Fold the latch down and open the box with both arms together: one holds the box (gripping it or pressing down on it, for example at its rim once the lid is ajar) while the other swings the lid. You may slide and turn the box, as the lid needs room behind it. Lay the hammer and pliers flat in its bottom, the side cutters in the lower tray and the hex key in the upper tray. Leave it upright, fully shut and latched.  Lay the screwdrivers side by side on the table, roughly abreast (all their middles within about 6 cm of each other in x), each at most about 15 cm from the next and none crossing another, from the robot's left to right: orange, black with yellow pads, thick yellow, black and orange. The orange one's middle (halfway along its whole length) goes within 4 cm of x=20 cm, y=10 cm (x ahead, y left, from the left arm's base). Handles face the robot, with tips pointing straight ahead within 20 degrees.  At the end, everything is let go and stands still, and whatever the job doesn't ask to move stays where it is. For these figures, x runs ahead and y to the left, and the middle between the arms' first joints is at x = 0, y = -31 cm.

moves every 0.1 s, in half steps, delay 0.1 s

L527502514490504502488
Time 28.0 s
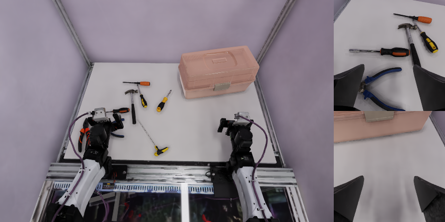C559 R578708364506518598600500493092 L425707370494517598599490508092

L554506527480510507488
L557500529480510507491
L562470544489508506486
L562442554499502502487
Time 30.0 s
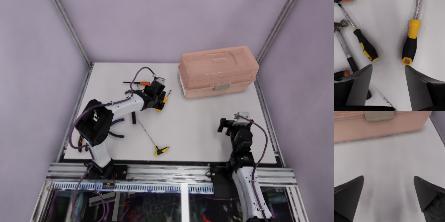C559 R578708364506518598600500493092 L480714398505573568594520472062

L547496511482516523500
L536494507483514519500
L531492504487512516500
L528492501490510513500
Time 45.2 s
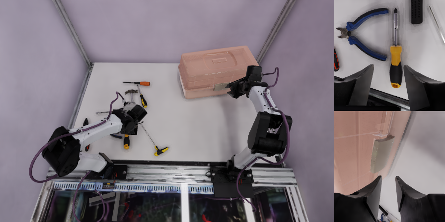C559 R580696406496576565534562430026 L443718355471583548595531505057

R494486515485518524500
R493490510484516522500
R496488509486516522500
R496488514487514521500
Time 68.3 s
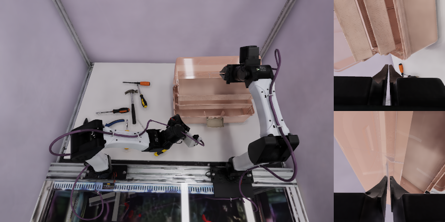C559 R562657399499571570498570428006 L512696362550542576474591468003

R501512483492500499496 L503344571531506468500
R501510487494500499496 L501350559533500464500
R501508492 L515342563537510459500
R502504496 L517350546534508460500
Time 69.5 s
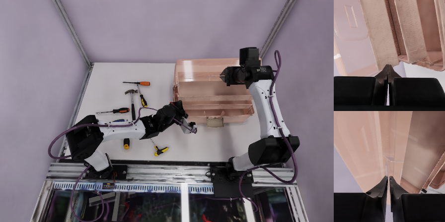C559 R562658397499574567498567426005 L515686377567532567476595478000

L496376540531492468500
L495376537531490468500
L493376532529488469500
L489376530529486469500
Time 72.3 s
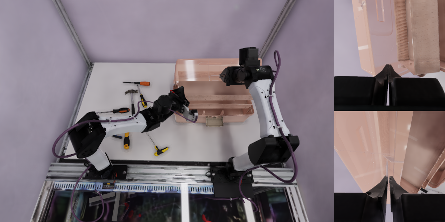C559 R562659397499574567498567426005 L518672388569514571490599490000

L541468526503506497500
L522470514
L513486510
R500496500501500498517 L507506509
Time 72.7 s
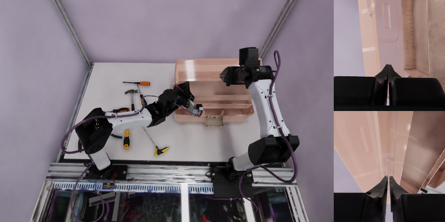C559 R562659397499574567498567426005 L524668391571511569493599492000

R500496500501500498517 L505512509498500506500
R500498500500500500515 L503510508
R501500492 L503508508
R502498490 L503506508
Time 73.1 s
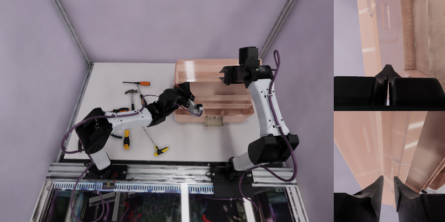C559 R561659398499573568500568427020 L524668392572512569492599491000

R502498490 L504506506
R502498490 L503504503
R500482474
R500468459
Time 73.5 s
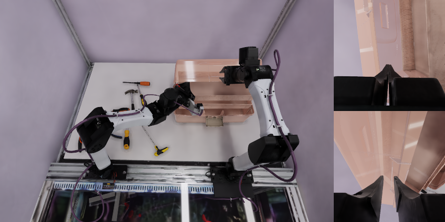C559 R561659398499574568500568426020 L524669393571513569491599491000

R498488438506504502514
R496512422513504501514
R495536413516504503510
R492554423517504501516 L500496500
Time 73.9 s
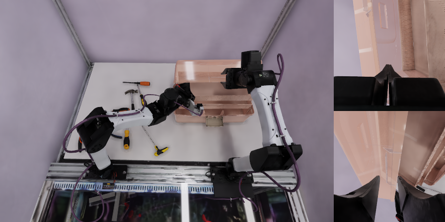C559 R561658389499572569499569428034 L524670392571514569490599490000

R492560442519504502515 L500494500
R491572449519504502512 L500494500
R494554467516504503500 L500494500
R497550477518506503513 L500494500
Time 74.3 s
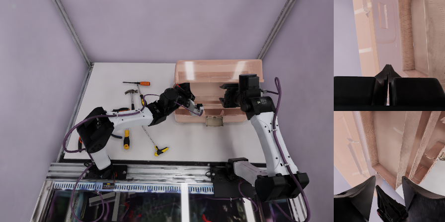C559 R560667376499567575500575433049 L524670392571514569490599490000

R495546487518506503512 L500494500
R494562484514504502509 L500494500
R495556485513504501500 L500494500
R498540504510504502500 L500496500
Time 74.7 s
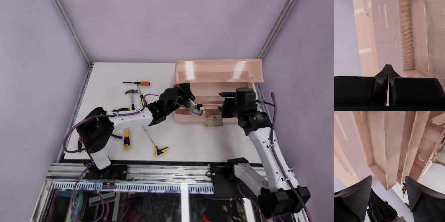C559 R559674372499561579499579439061 L524670392571514569490599490000

R501530518506504501500 L500494500
R500528526 L500496500
R501532524 L500496500
R502538520 L500496500
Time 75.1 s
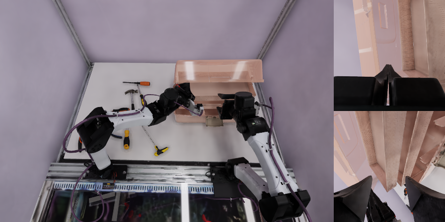C559 R559675373500556583498583444061 L524670392571514569490599490000

R503538519 L500496500
R501536518 L500496500
R501534513 L500496500
R502532510 L500496500
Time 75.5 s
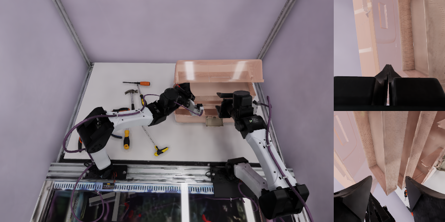C559 R558677376500556583498583444061 L524670392571514569490599490000

R503528503 L500496500
R504528502 L500496500
R504528500 L500496500
R505528498 L501496498
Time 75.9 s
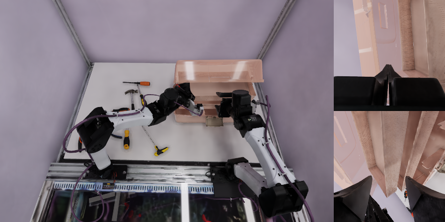C559 R558678377500556583498583444061 L524670392571514569490599490000

R503524497 L500496500
R501514498 L500496500
L500496500
L501496498
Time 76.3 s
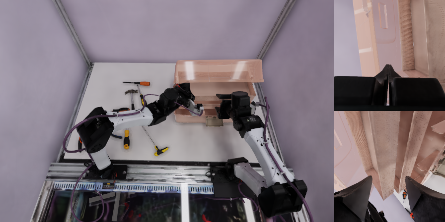C559 R559681377500558582498582442061 L524670392571514569490599490000

L500496500
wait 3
R499512517
R499522532
R500520530
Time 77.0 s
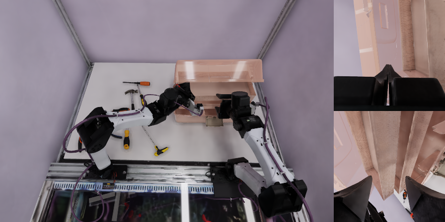C559 R559681378500557582498582443061 L524670393571513569490599491000

R499522534
R497514532
R497504533507498503500
R497502527506498502500
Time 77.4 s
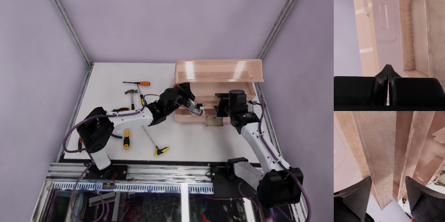C559 R559687382502560580497580440061 L524670393571513569490599491000

R497502523
R497500518
R497502518
R498506521
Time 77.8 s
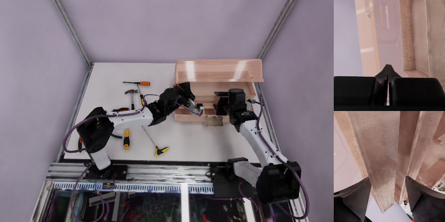C559 R559688385501559581497581441061 L524669393571513569491599491000

R500512522 L500504500
R499514517
R500510511 L500504500
R498508504
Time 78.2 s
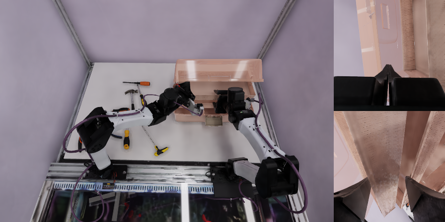C559 R559689389501557582496582443061 L524669393571512569491599492000

R498506499 L500504500
R499506497 L500504500
R499506497
R499504497498496499460 L500504500
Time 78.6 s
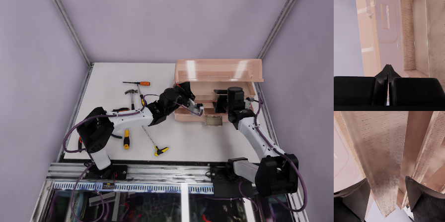C559 R559689389501557582496582443061 L524669393571512569491599492000

R497506497499496497460
R497504497499496497460
R498500499501498498465
R498500499501498498465
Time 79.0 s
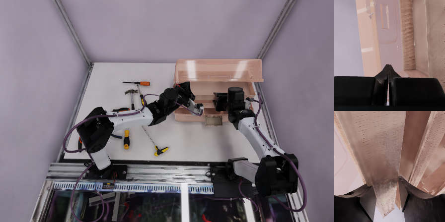C559 R559690389501558582496582442036 L524669393571513569491599491000

R498500499501498498465
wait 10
L479502478
L457506458
L442520436
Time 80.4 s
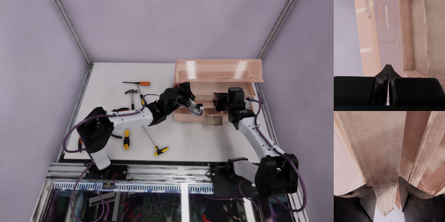C559 R559690389500558582497582442036 L524670392571514569490599491000

L435526423
R500494504 L450526424
R502492505 L460542426501498498514
R503488508 L460560431500494500506
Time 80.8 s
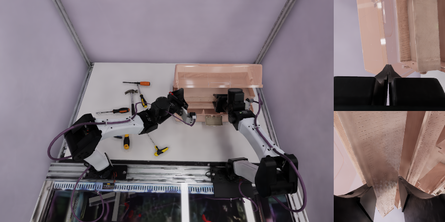C559 R559692388500559580498580441036 L516671382572513568490599492000

R502482510 L459574428497492503505
R502478512508502501490 L465558448497492501500
R501474513510502502490 L470558457495488502515
R502472516510504502490 L472562464493482501516
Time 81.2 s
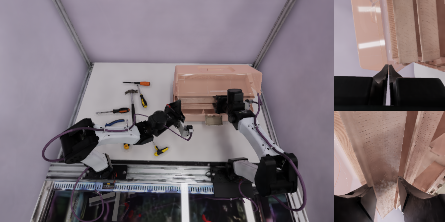C559 R559694387500562579499579438035 L513680372572514568488599491004

R500472515510502502490 L472586453489478506512
R500472515510502502490 L474582463490482509500
R502472516510504502490 L476596475486476512525
R501472513510502502490 L476602485485472515525
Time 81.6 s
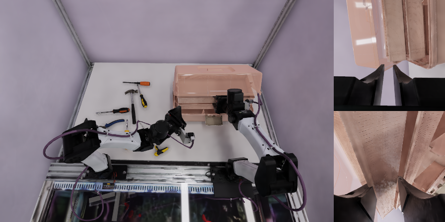C559 R559694387500562579499579438035 L513685365569516571489599488021

R501472513510502502490 L478606484485470515518
R501474513510502502490 L482598481485474515500
R499474513510502502490 L478568491490478513500
R499474513510502502490 L479554493492480509517
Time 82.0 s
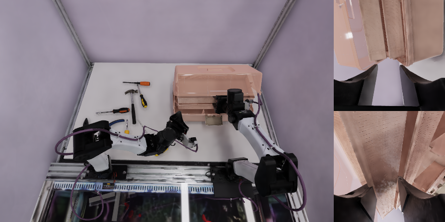C559 R559694387500562579499579438035 L513697362561524576486597481042

R501474513510502502490 L483546495492482509517
R501474513510502502490 L486550492492484509513
R502476512510502502490 L487552490492486514500
R500476511510502502490 L484550491494488515500
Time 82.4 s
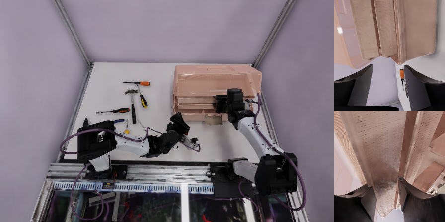C559 R559693387500562579498579438035 L513700362556526579487597477059

R500476511510502502490 L486546492494488515500
R498476510510502502490 L484546491495488513500
R500476511508502501490 L484546491495488513500
R500476511508502501490 L483542493495490513500
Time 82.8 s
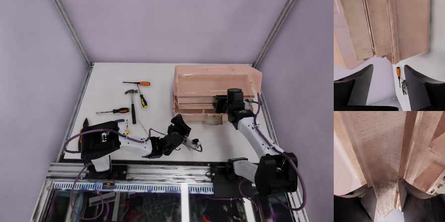C559 R559693387500562579498579438035 L513704361553529580486596474059

R500478511508502501490 L483534495497492512500
R500478511510500502490 L482528497497494512500
R500480511510500502490 L484526497498494510500
R498480510510500502490 L484526497500494511500
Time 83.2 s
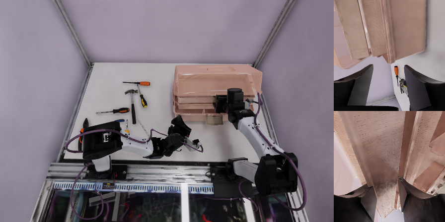C559 R559693387501562578498578438035 L513705360551530580486595473059

R498480510510500502490 L484524497500496511500
R496480509510500502490 L486522496500496511500
R498480510510500502490 L488518497499498508500
R498480510510500502490 L490512498499498506500
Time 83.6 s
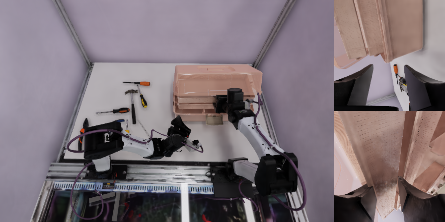C559 R559693387501562578498578438035 L512706360549531581484595473059

R500480511510500502490 L492510499
R500480511510500502490 L494508499
R498480510510500502490 L496506498
R496480509510500502490 L496504498
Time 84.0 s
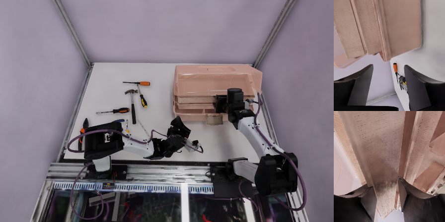C559 R559693387501562578498578438035 L511707360548532582482595473059

R495480511510500502490 L496504498
R498480510510500502490 L496504498
R500480511510500502490 L496504500
R500480511510500502490
R497480512510500502490
R495480513510498502490
R496482514510498502490
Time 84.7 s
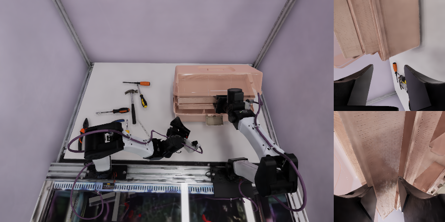C559 R560693387501562578498578438035 L511708360548533582482594473059

R498482514510500502490
R496480514510498502490
R495482513510498502490
R496480514510498502490
R495482513510498502490
R495482513510498502490 L513500525
R495482513510498502490 L525502550
R496480514510498502490 L535506565
R496480514510500502490 L548502572
R495482513510498502490 L555494560501506492500
R495480513510498502490 L559492551501508492500
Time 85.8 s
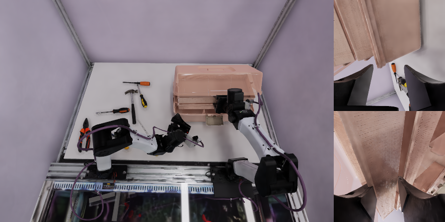C559 R560693387501562578498578438035 L512712368544535582480593471059

R496480514510500502490 L549498534503510493500
R496480514510500502490 L540506523503508493500
R496482514510500502490 L529512512503508493500
R498480514510500502490 L527512509503506493500
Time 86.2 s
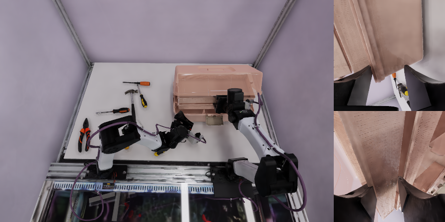C559 R560693387501562578498578438035 L516715373546535582480594471059

R498482514510500502490 L523516508502506494500
R496482514510500502490 L518526508
R496482514510500502490 L515524506
R496482514510500502490 L512524503498506504500
